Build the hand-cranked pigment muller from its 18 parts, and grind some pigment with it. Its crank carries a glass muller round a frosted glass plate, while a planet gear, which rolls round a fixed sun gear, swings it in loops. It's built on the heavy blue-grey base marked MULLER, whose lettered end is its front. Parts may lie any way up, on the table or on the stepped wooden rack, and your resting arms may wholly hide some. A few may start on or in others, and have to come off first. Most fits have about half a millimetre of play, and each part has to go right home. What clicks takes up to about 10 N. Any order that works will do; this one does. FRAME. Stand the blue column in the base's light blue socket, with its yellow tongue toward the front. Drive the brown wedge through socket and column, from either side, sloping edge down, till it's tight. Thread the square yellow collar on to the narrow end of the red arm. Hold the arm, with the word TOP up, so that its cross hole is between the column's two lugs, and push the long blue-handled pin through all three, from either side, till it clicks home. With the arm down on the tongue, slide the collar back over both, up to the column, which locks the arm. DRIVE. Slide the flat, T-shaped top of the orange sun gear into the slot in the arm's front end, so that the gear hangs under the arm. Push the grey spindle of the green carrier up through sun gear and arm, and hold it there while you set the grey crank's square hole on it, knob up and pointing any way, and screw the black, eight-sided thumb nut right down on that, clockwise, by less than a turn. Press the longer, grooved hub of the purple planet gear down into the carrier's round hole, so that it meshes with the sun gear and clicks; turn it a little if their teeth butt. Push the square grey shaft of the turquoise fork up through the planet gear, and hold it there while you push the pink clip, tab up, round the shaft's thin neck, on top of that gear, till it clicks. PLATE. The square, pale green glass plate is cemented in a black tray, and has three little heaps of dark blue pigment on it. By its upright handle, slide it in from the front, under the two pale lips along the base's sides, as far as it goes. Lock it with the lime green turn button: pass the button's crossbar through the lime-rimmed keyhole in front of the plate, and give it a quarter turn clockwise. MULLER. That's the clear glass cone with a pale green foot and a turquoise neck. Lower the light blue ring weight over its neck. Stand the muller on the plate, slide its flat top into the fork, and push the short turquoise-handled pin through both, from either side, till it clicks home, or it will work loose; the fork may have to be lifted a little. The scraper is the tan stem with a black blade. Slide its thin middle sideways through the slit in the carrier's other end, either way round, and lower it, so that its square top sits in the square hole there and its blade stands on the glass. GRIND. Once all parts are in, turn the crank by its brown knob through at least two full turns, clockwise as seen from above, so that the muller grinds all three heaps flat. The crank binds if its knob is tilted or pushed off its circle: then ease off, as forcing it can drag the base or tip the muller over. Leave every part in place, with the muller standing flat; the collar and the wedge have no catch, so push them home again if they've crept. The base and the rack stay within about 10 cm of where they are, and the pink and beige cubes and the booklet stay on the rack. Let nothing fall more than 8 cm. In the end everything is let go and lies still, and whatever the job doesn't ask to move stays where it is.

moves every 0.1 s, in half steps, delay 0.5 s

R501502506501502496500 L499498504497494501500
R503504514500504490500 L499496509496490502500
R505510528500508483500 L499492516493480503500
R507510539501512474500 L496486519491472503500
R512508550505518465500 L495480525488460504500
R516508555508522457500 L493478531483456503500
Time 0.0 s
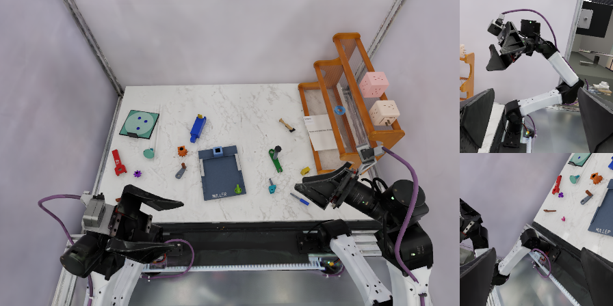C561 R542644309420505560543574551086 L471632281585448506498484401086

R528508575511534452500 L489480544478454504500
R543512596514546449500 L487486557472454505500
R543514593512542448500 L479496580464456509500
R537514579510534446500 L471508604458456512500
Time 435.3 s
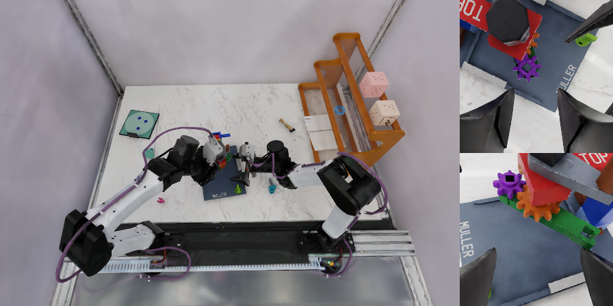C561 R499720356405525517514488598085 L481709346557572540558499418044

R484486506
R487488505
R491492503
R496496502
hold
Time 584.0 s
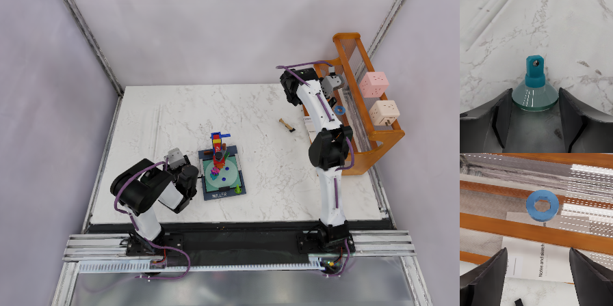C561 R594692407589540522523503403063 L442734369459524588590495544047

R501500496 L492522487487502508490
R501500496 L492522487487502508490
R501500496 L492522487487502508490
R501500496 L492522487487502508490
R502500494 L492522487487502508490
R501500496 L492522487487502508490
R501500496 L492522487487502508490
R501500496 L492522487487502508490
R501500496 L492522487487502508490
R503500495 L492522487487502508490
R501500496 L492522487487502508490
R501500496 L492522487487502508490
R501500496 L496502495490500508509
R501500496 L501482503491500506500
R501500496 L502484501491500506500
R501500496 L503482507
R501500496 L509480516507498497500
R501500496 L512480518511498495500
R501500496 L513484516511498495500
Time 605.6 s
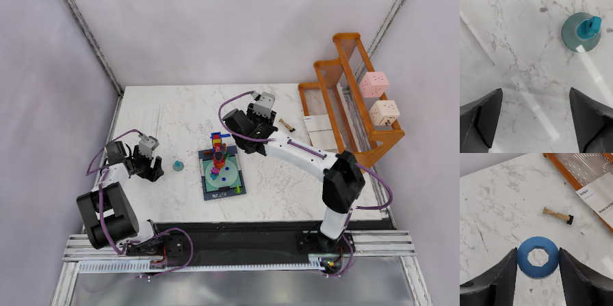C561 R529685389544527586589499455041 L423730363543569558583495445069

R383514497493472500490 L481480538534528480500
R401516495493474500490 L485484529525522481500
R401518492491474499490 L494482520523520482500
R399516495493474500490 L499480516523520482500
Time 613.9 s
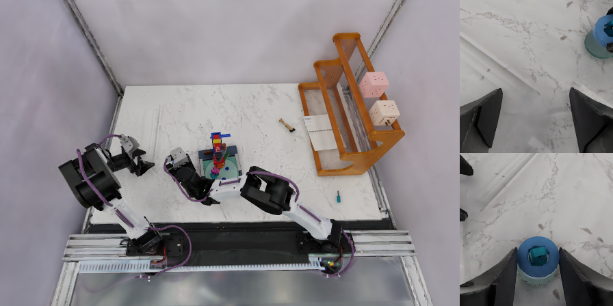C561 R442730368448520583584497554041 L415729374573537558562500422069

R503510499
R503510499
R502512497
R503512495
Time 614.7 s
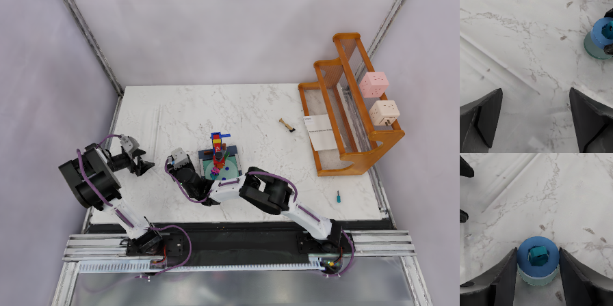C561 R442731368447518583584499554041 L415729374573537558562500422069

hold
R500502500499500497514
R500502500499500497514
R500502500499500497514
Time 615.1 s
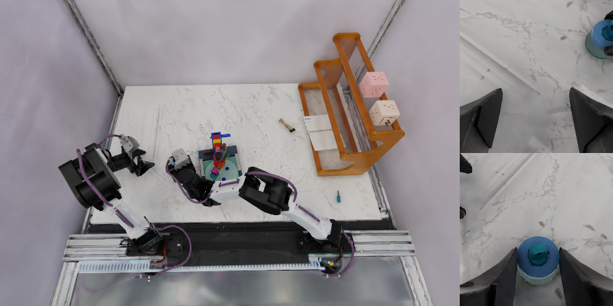C561 R442732368447519583584499554041 L415729374573537558562500422069

hold
hold
hold
hold
hold
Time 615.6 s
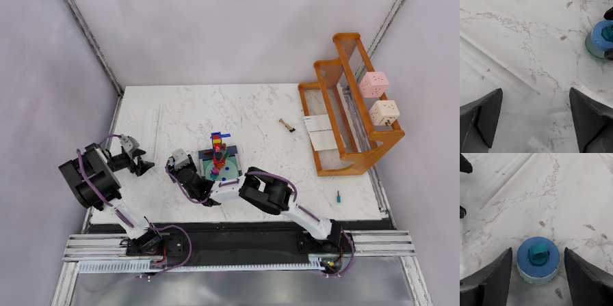C561 R442732368447519583584499554054 L415729374573537558562500422069

hold
hold
R497496501
R497494501
R497494501
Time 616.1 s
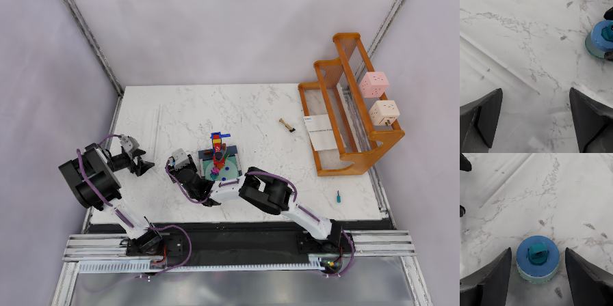C561 R443732368447520583584499554054 L415729374573537558562500422069

R499494502
R499494502
R499494502
R497494501
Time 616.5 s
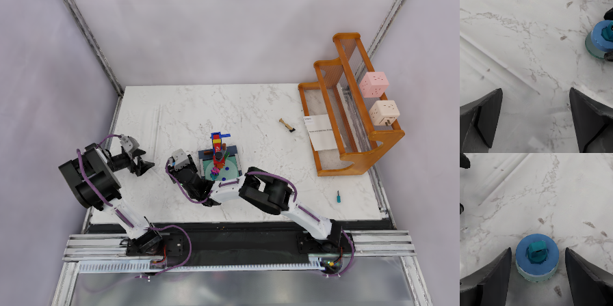C561 R443733368448521583584498554054 L415729374573537558562500422069

R497494501
R499496502
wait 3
R503484495
R507470490
R509444480501502503500
R514420473499504504500
R517394461499508512500
R515378450499510516500
R518388447497510518500
R522404447496512517500 L505502496
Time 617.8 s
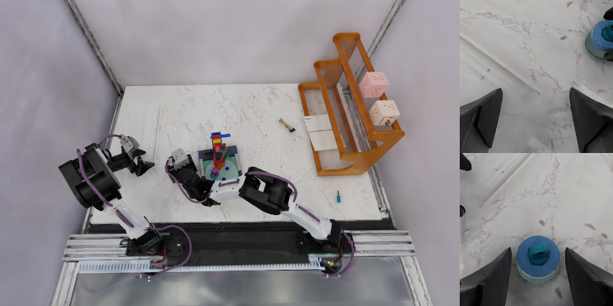C561 R443732368448521583584498554054 L415729374573537558562500422069

R527418451495514514500 L512502494
R529420452494516513500 L518504491
R526440462496512509500 L515504493
R535436461493514510479 L522504493
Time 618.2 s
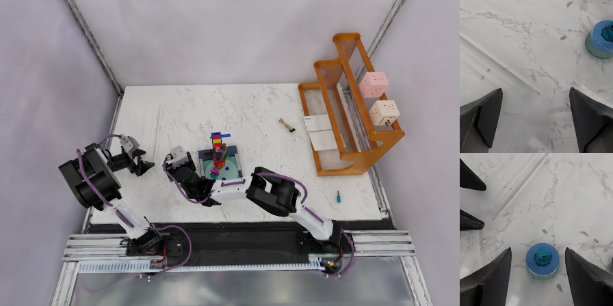C561 R442716363448516584585504552054 L415729374573537558562500422069

R543432459492516512479 L531508490
R552424453491518513485 L543510484
R575436452488518511500 L551510482
R593458457485518507500 L554512482
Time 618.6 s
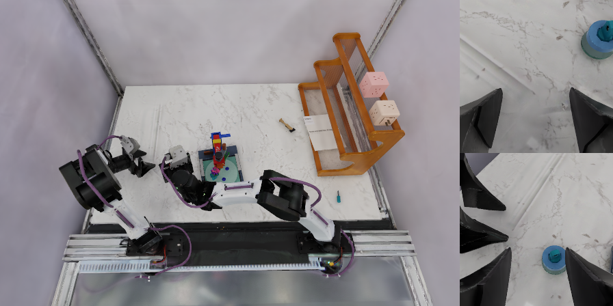C561 R443705356451514586587511548054 L416730373572537559563500422069

R609484466483518500500 L557514481
R614510477482518495500 L552512485502496504500
R614526479481516492500 L546512490502496504500
R614536479482514490500 L541510494502494504500
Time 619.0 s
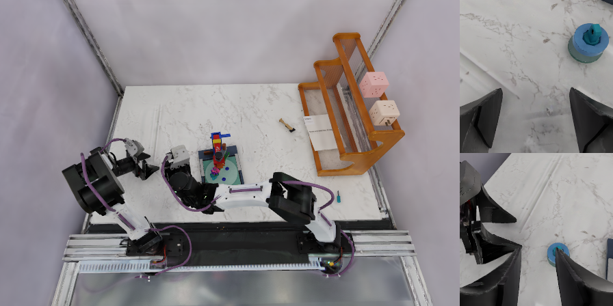C561 R447694350455513588589519542034 L422730369573536558563499422069

R586532484486512493500 L524508504502494504500
R588530488486512493500 L515506506503494502500
R593528489486512493500 L510504507505496503500
R613536488484514489500 L516506501
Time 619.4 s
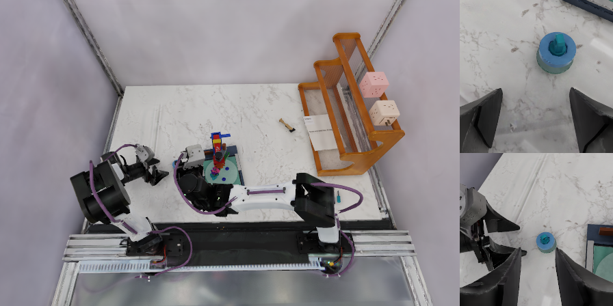C561 R461691347461519590591523535034 L432732364574536557562498422069

R590526489487510491500 L513506502
R589526494487512494500 L508504506
R597534494486512493500 L500504507
R613546491482512487500 L498504506
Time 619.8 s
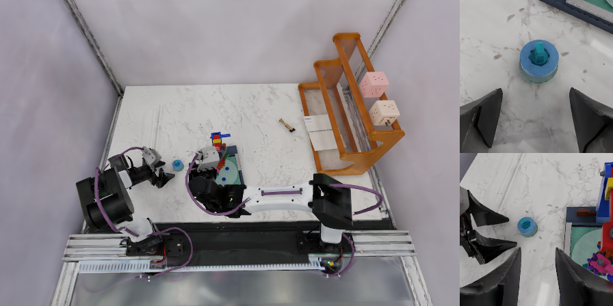C561 R471695344464527590592524530034 L436733363573536559563498423069

R591536492485510490500 L501506503
R589532491485510490500 L501506503
R593540489484510489500 L501506503
R612552485480510486500 L502504501
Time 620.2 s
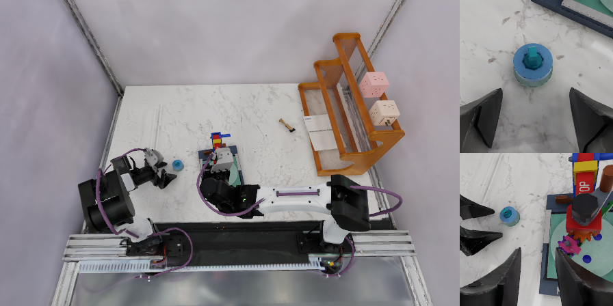C561 R482696342468532589594524525034 L438733363572536559563499423069

R595542490485508487500
R593538489485508490500
R594542487484508489500
R611552484480510486500
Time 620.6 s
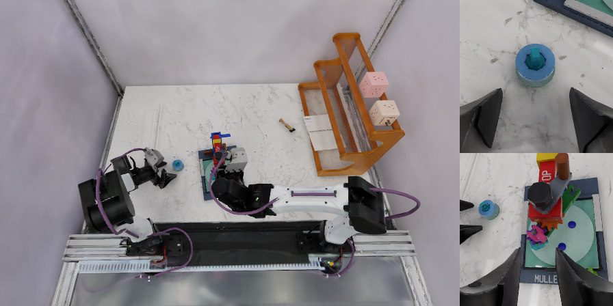C561 R493698341473538588595524519034 L438733363572536559563500423069

R590544487485510487500
R591542485484510489500
R595548483483508486500
R615556482480510484500
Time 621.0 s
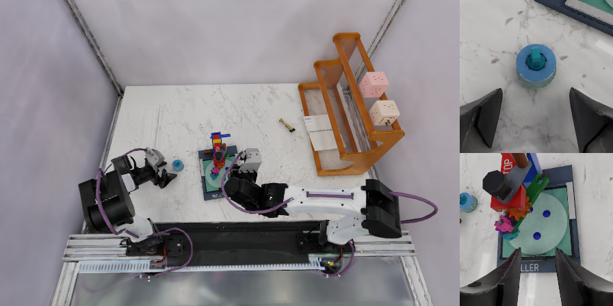C561 R504701341476544586596524514034 L438733363572536560564501423069

R592544486483508486500
R589542484483508486500
R593550482481508485500
R612558478478508482500
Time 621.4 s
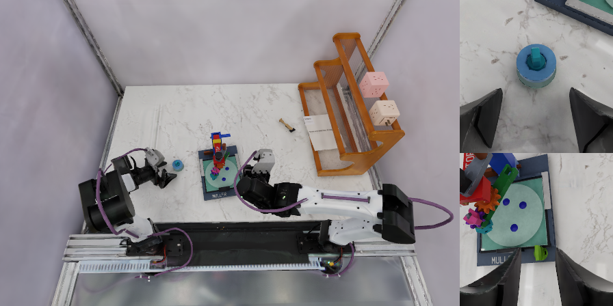C561 R515704339480550584597523509034 L438733363572536560564501423069

R591550481481508485500
R590546479481506485500
R589552477480504484500
R610560474476506481500
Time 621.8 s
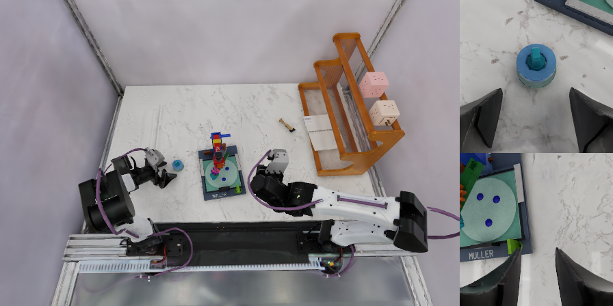C561 R528707339485556581598522503034 L438733363572536560564501423069

R589550477481504482500
R586550474479500481500
R587556473478500480500
R605564471474502477500
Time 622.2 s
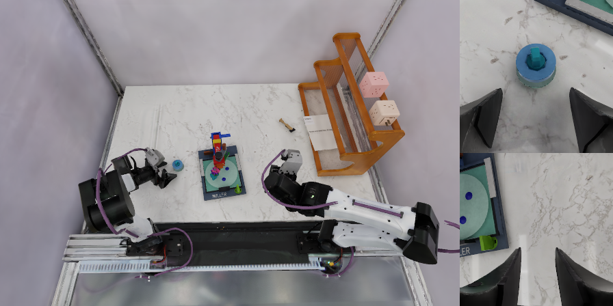C561 R538709338489561579598522497034 L438734363572536560564501423069

R585554472478500480500
R580550468476496481500
R580554468475494480500
R597562465472498481500
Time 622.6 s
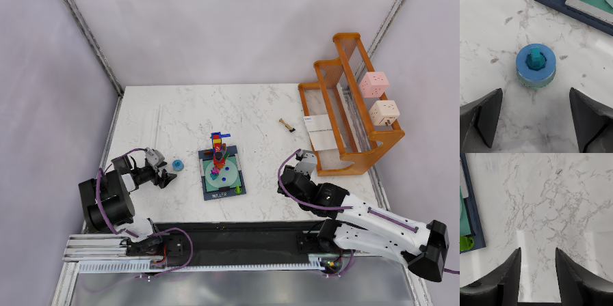C561 R549712337493565575597521491034 L438734363572536560564501423069

R574554466475494483500
R566550465476490486500
R566552465473488486500
R583560465470492487500
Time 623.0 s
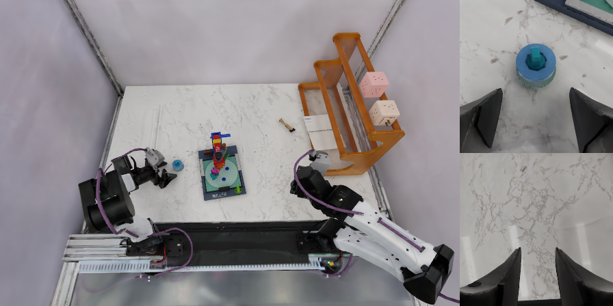C561 R564715336501570571597517482034 L438734363572536560564501423069

R560552466474490489500
R550550467474484492500
R548548470475480495500
R565552470475488495500
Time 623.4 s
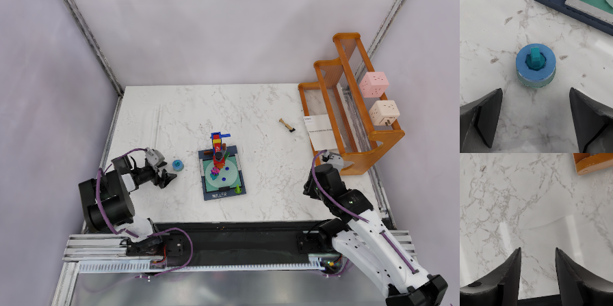C561 R574717335505574568597513478034 L438734363572537559564501423069

R545548473476488496500
R528544481481482499500
R519536486486480500500
R528534488488488499500
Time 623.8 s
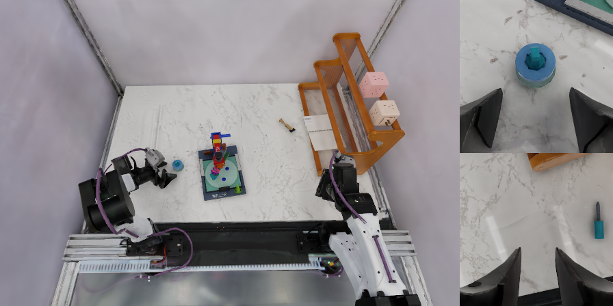C561 R587720333512578562596507473034 L438734363572537559564501423069

R525532488490490500500
R517528493493488500500
R507526493494490501500
R503524495494490501500
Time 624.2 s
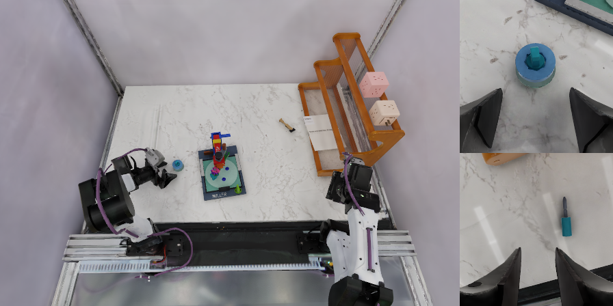C561 R596724330515583554596502471034 L438734363572537559564501423069

R503524495494492501500
R508526491493494503500
R511524491493496503500
R508522491493496503500
